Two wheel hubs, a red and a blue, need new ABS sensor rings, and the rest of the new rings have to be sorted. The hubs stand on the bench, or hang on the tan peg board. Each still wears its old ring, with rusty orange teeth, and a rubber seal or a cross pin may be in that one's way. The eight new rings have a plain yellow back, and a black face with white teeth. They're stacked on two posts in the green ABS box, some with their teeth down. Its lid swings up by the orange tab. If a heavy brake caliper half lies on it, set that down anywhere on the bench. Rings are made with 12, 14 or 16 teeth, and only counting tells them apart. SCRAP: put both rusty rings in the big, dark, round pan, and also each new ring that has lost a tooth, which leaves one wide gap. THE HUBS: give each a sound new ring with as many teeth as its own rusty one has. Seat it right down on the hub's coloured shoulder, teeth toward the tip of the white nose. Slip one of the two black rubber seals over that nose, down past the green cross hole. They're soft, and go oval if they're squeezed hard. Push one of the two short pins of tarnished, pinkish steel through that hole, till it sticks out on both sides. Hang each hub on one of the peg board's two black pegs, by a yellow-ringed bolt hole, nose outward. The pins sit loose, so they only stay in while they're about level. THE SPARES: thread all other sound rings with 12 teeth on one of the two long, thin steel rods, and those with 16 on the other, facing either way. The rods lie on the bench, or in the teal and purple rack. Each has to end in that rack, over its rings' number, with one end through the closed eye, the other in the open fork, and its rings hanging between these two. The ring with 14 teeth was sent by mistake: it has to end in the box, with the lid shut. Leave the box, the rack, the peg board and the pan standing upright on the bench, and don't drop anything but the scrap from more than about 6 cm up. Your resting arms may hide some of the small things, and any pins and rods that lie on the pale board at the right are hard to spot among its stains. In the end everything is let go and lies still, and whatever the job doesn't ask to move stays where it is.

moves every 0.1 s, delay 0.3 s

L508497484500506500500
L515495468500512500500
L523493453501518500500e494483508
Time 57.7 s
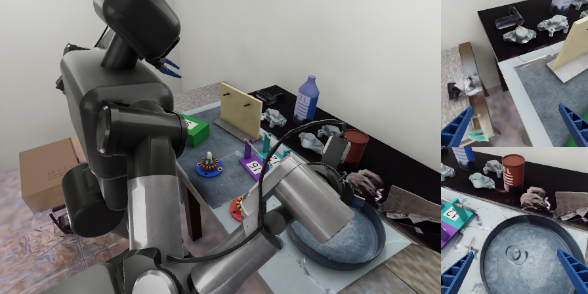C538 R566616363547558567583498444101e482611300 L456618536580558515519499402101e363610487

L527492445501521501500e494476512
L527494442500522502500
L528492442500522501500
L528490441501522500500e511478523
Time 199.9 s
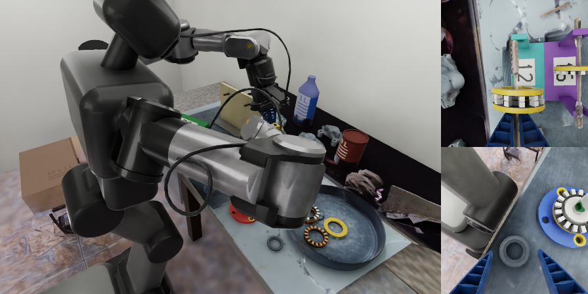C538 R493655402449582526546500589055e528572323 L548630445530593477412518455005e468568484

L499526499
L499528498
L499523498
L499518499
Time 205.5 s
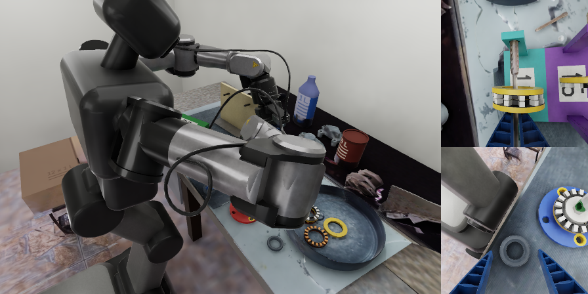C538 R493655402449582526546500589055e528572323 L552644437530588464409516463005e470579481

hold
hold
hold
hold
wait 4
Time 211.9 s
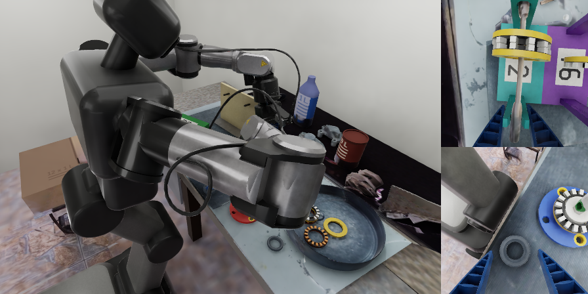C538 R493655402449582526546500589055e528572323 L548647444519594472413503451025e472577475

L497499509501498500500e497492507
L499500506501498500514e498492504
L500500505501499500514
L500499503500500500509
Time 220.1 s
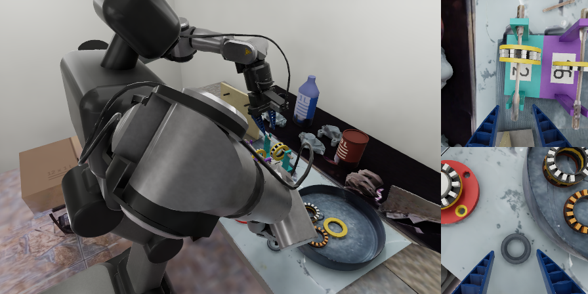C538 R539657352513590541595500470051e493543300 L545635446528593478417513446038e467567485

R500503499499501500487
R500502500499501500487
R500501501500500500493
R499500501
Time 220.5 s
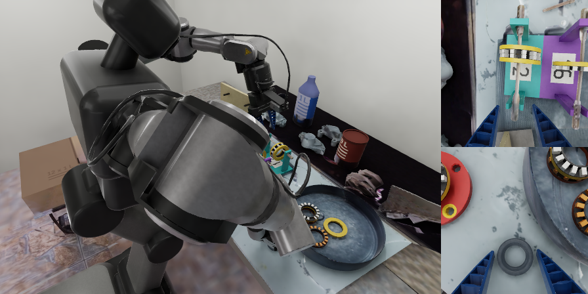C538 R539663353513591540595500470049e498546301 L545635446528593478417513446038e467567485

hold
hold
hold
hold
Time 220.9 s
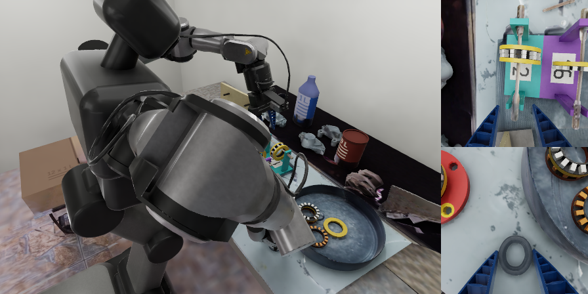C538 R539663353513591540595499469041e498545301 L545635446528593478417513446038e467567485

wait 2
R499485502500498500500
R498469504500496500500
R494467516501483499500
R487473527501471498500
R484475533501468498500
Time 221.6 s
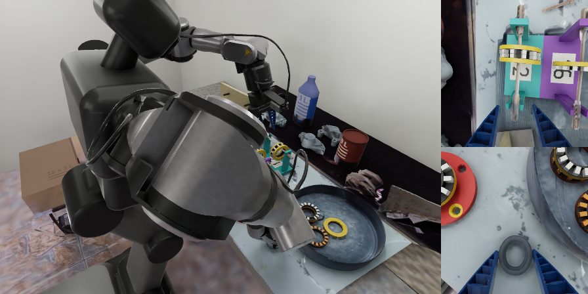C538 R537660353511591540596501471041e497545301 L545635446528593478417513446038e467567485

R483476534500468499500
R483477534500467499500
R483477534501466499500
R488482526501474499500
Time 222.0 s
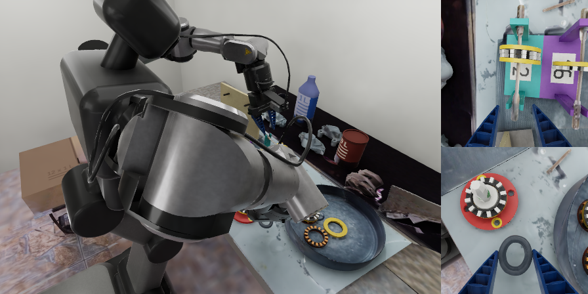C538 R531649363495591542599500510041e495544300 L545635446528593478417513446038e467567485

R493486519501483498500
R497493510500492499500
R501497504500497499500
hold
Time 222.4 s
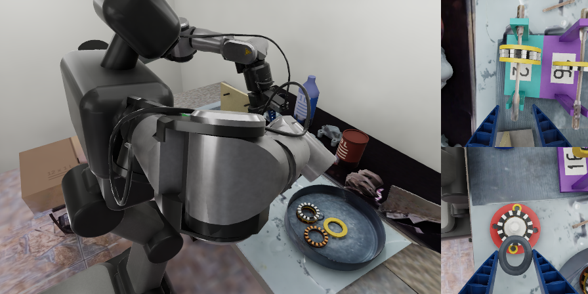C538 R524641375479591537587500549041e502548302 L545635446528593478417513446038e467567485

hold
hold
hold
R494505510
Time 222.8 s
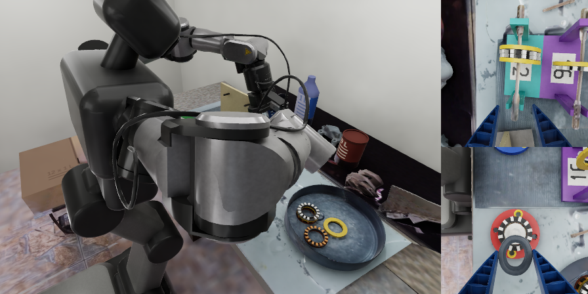C538 R523640377478591536585500553041e504549303 L545635446528593478417513446038e467567485

R488510521
R489511516
R495510505
R499517499
R499523499
R498524499
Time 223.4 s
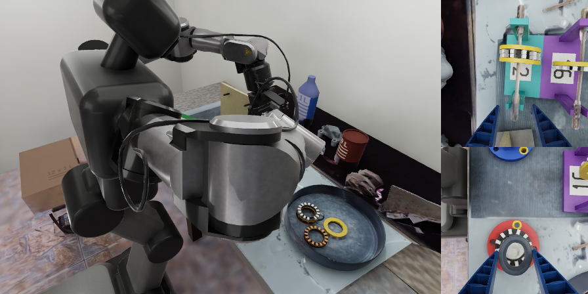C538 R521643382479591536584499554041e508551305 L545635446528593478417513446038e467567485

R498523499
R498516499
R498509499
R500503500500501501511
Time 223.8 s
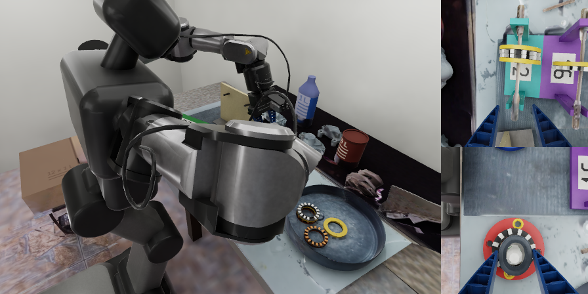C538 R521652382479591536584498554041e510554306 L545635446528593478417513446038e467567485

R499501500500501501511
R499501500500501500507
hold
hold
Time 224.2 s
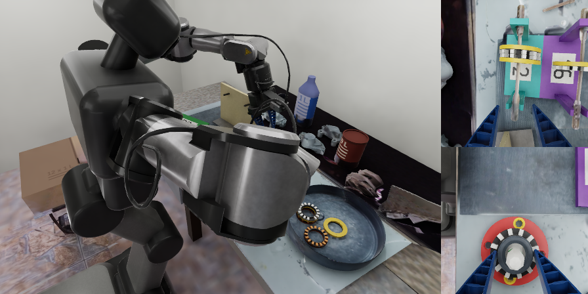C538 R521655382479591536584499554047e512556306 L545635446528593478417513446038e467567485

hold
hold
hold
hold
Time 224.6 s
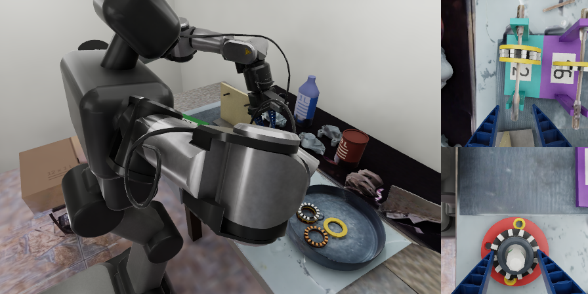C538 R521655382479591536585499553051e511555306 L545635446528593478417513446038e467567485

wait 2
R502487497
R503474495501500501500
R488477522511501505496
R472485548520502510500
R460492559523502514492
R458495561523502515494
R456495561523502515492
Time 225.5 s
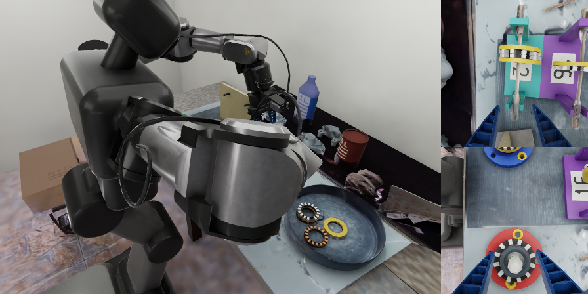C538 R517647388474585546586498551049e510554305 L545635446528593478417513446038e467567485

R456495561523502515495
R465497546518502513495
R475498532512502510500
R489500516506501504500
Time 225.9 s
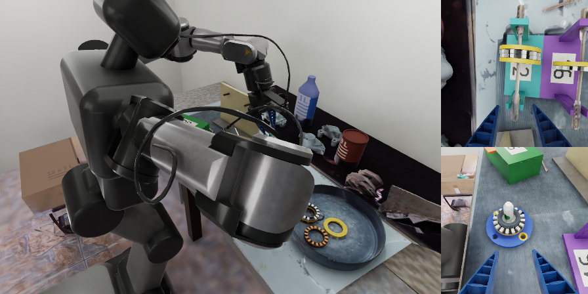C538 R501644414462557573588497548040e517563310 L545635446528593478417513446038e467567485

R496500505
hold
hold
hold
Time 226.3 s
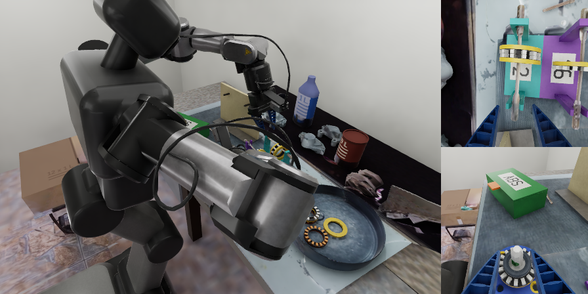C538 R492643425458541581589500546036e521576313 L545635446528593478417513446038e467567485

R498507505
R496515509
R494519511
R494519511
R496513507
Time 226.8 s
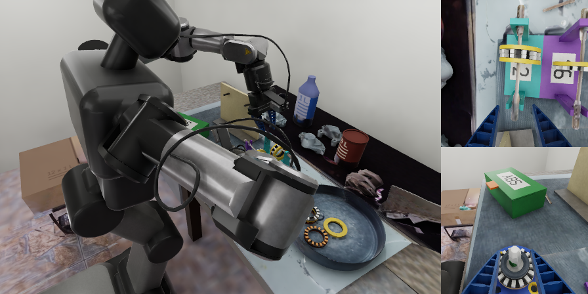C538 R492645427458541581589499546036e522578314 L545635446528593478417513446038e467567485

R498507504
R499503501500500500464
R499501500500500500464
R500500500500500500479
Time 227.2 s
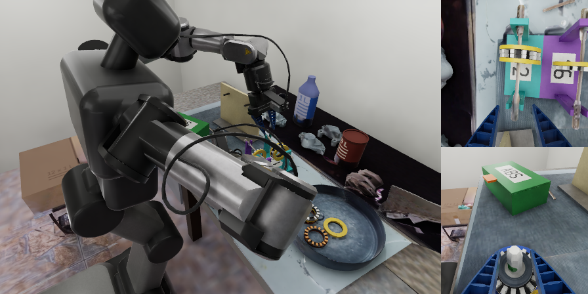C538 R490651430458541581589499546036e524585318 L545635446528593478417513446038e467567485

R500500500500500500484
R500500500500500500484
R500500500500500500484
hold
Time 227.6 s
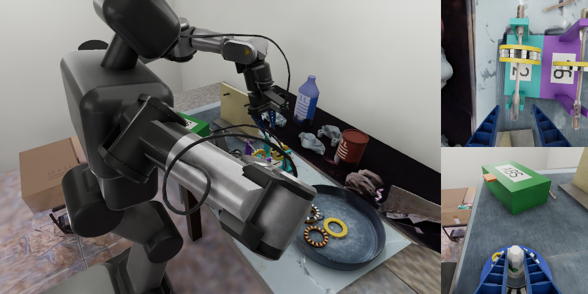C538 R490651430458541581589499546017e524585318 L545635446528593478417513446038e466566486

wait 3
R500489500 L495486508
R500478500 L489472517
R504468509501497495490 L485458528
R509464517502495491490 L480452533
R520465536505489480490 L477456539
R528471550507484471490 L475463541
R528475550508482468490 L471473546
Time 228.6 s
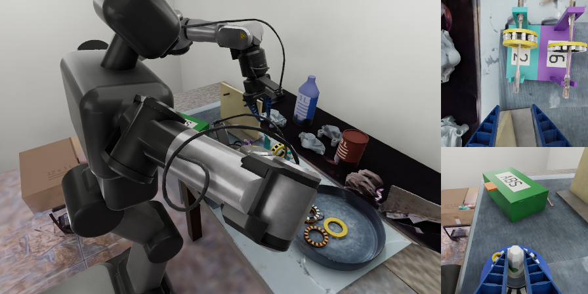C538 R491643432458542580588497548017e526578320 L539624455528594478417512446038e461561491

R522480542507483469490 L469478549
R515490530507483470490 L467483552e463487520
R511495521507483470490 L467484552e464487516
R508500514506484470490 L475488542
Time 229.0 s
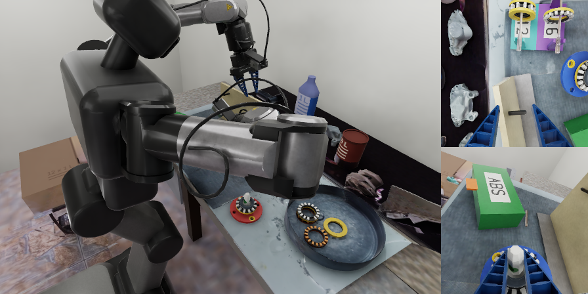C538 R501633449460552575568462563017e533568336 L528610473528593478416513447038e448555501

R507501513507484470490 L482491529
R505502512507483470490 L491496513
R505502511506483470490 L498498504
R504500509505487476490 Le499489496
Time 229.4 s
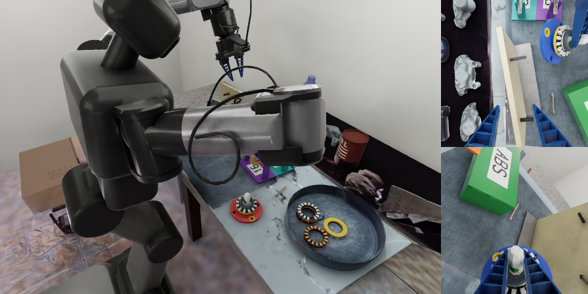C538 R506633457467562572527434570017e534560347 L517604491528593478417513446038e436551507

R503499507504491483490 Le498487495
R503500506503491485490e497493509 L499499503
R503500506503491484490e505515496
R503500507504492485490 L501497499
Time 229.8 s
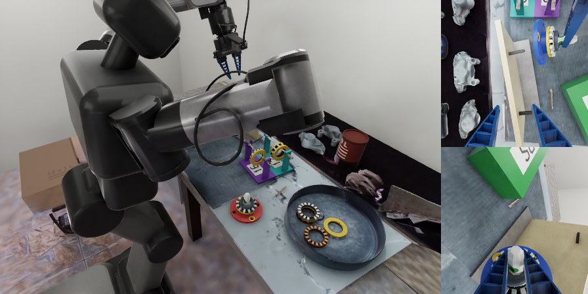C538 R508634461477567571486426565017e532551356 L515604493528593477417512446038e434550507

R503499507504493487490 L501498499
R501499504502496493490 Le499490496
R499498502e502508496 Le499491496
R499498501e502507496 L499499502
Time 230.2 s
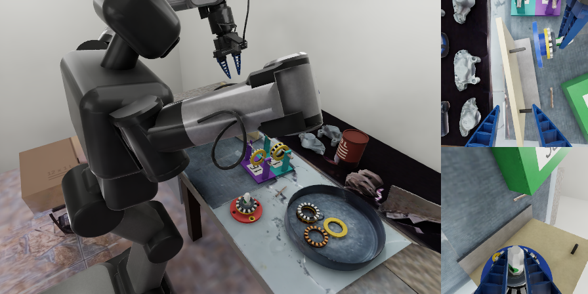C538 R510635463483568571462429559017e533553357 L515603494528593478417513446038e433549507

R500498501
hold
R500498500
R500498500
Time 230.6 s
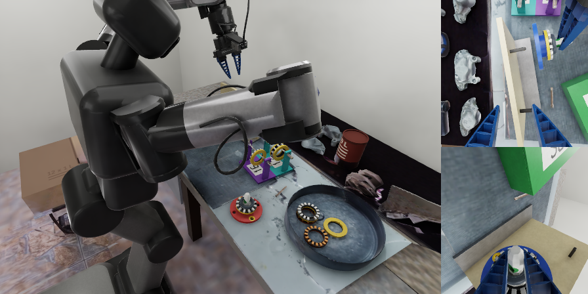C538 R510635464484569571458430558017e534556356 L515603494528593478417513446038e433547506

hold
hold
hold
R502500503
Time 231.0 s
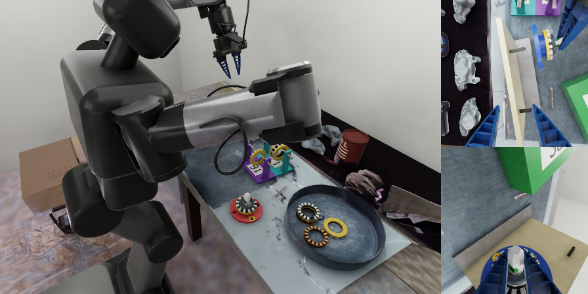C538 R510635464484568571458430558017e534556356 L515603494528593478417513446038e433546506

R504501506
R505501508
R505501508e502509503
R503500505e502510500
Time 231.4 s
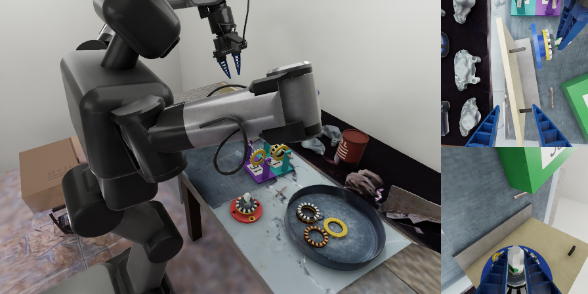C538 R510635464484568571458430558017e534556356 L515603494528593478417513446038e433546506

R500500502
hold
hold
R500501502
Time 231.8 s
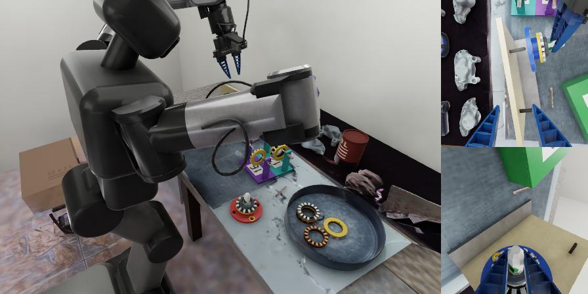C538 R512635467484568571458430558017e534558358 L515603494528593478417513446038e433546506

R501501503
R504501506
R508501508
R506501505e502508501
R502500502e502509498
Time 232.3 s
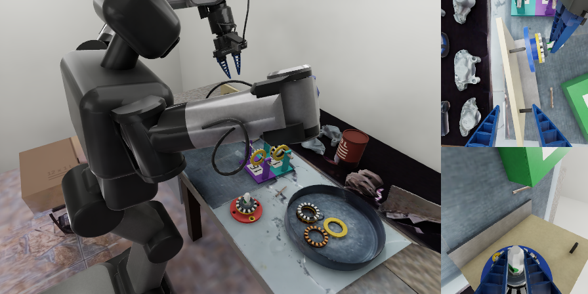C538 R513636467484568571458430558017e534558358 L515603494528593478417513446038e433546506

hold
hold
hold
hold
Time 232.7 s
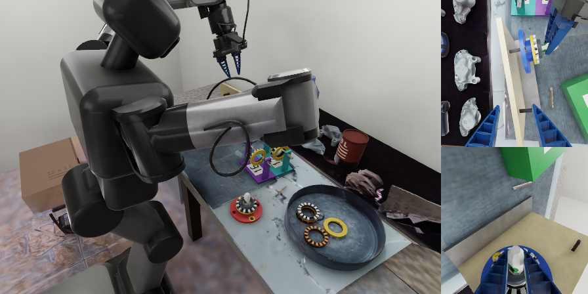C538 R514636469484568571458430558017e535560359 L515603494528593478417513446038e433546506

R505501504
R509501508
R509502509
R506502507
R503502503
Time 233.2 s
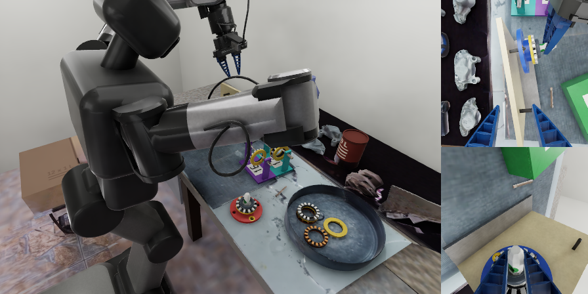C538 R516636470484568571458430558017e535560359 L515603494528593478417513446038e433546506

hold
hold
hold
R499500501500500500518
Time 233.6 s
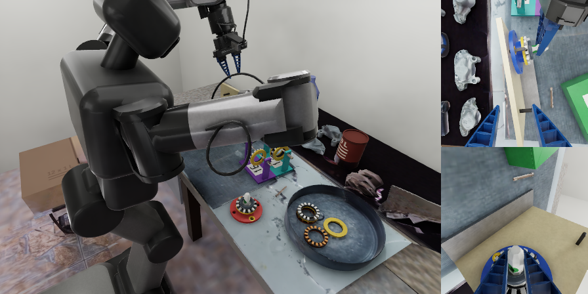C538 R518637472484568571458430558017e535562361 L515603494528593478417513446038e433546506

R499500501500500500518
R500500500500500500514
hold
hold
hold
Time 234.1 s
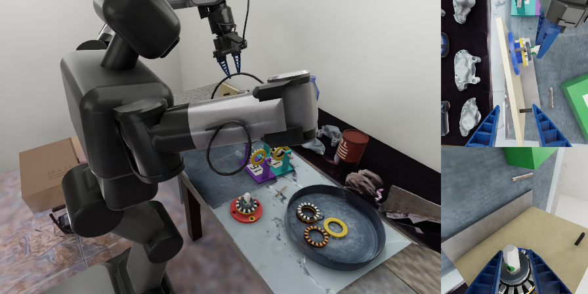C538 R518636472484568572458430557033e535561361 L515603494528593478417513446038e433546506

hold
R495494489 L501507482496501499500
R490488478 L502513465493502498500
R503478463 L501520448490504497500
R518471452 L502523439488505496500
R531466448 L501525436487505497500
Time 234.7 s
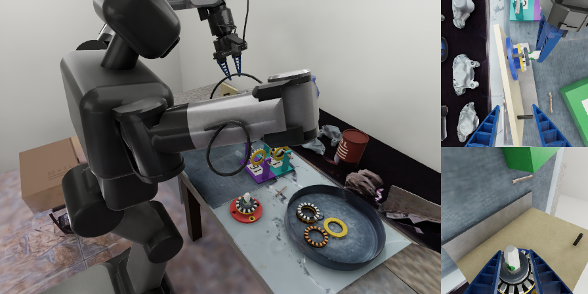C538 R516635469484568571458430558033e534560357 L516605489529592475416512446038e432547507

R534466447 L501525436487505497500
R536466446 L501525435487505496500
R537466446 L500525435486504496500e512529504
R538466446 L500525435487505496500e516533502
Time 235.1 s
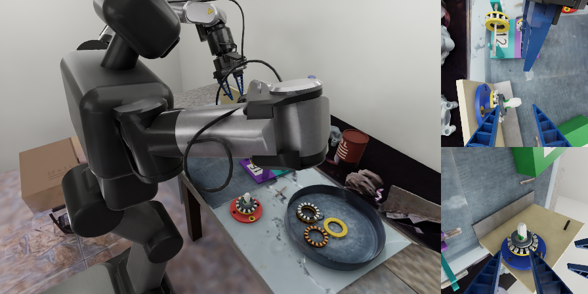C538 R523623450483568571457430557033e531556337 L517614464533584457414508450038e432552509

R538466446 L500524434487505496500
R530474459 L501524434486505497500
R522481471 L500526435487505497500
R509491486 L499527436487505497500
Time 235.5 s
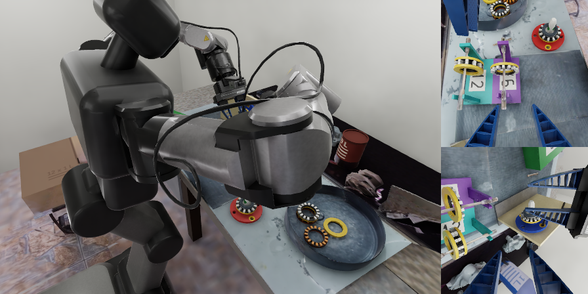C538 R537609428483568571457430557033e521554318 L518624437535572440411505454038e438563509

R504497496 L499526435487505497500e524547483
L500526436487504497500e523553478
L502523435486504496500
L501518450489503497500
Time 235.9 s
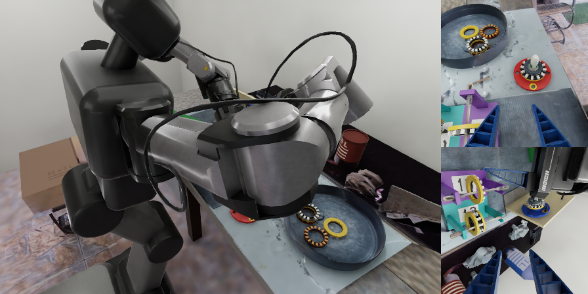C538 R545603418484568572458430558033e517553313 L519634410534557425408502460038e448577504

L500513464492502499500
L502506483496501499500
L501501495
L502499500
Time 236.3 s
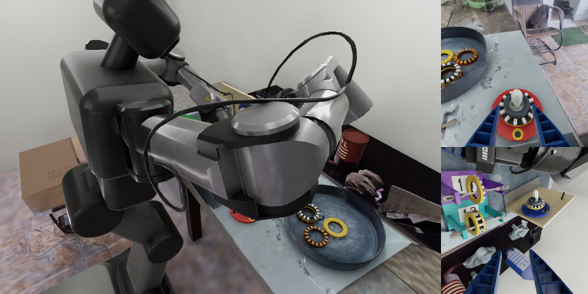C538 R545603418484568572458430558033e517553313 L519643387532542415406500465038e455595495

hold
hold
L503507495
L505514489
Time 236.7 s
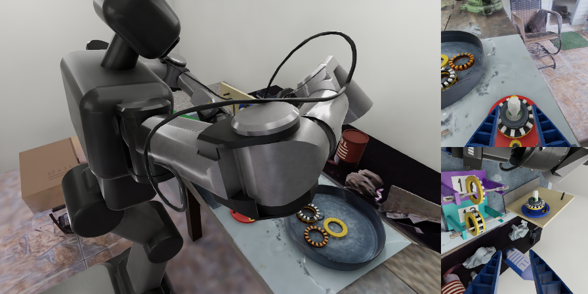C538 R545603418484568572458430557033e517553313 L519644385532540414406500465038e456600493

L505518486
L504520487
L503514491
L501508495
L500503498501499501462
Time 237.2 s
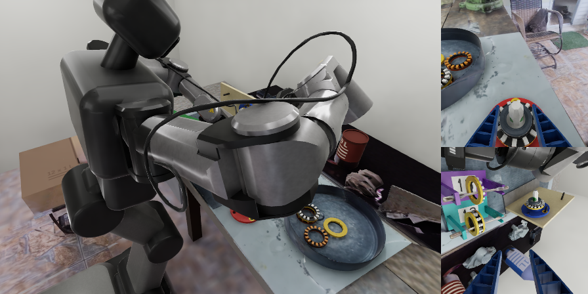C538 R545603418484568572458430557033e517553313 L521649380532540414406500465038e457603489

L499502500501499501462
L499500500501501499477
L500500500500501499484
L500501500500500500484
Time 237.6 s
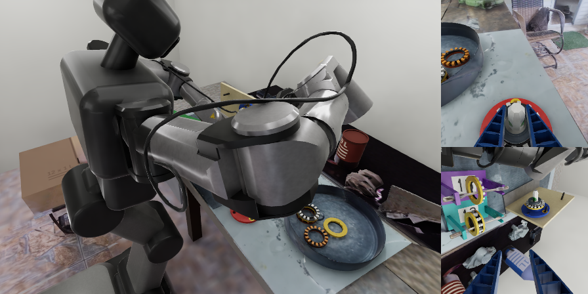C538 R545603418484568572458430557033e517553313 L522652379532540414407499464020e458605486

L500501500500500501484
hold
hold
hold
